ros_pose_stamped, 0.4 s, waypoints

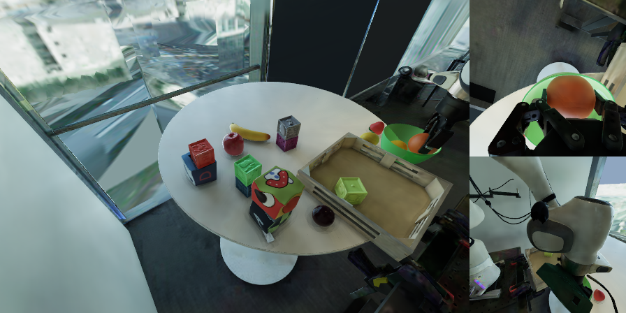R 368 -245 75, 1 0 -100, -37 93 0, 69. Camera 316 489 505, 59 -39 -71, -57 -82 -2
pose: {position: {x: 0.3676, y: -0.2453, z: 0.0754}, orientation: {x: -0.190, y: 0.982, z: -0.001, w: 0.003}}
gripper: {position: 0.0691}

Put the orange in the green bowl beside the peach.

pose: {position: {x: 0.3708, y: -0.2470, z: 0.0708}, orientation: {x: -0.197, y: 0.980, z: -0.001, w: 0.000}}
gripper: {position: 0.0295}
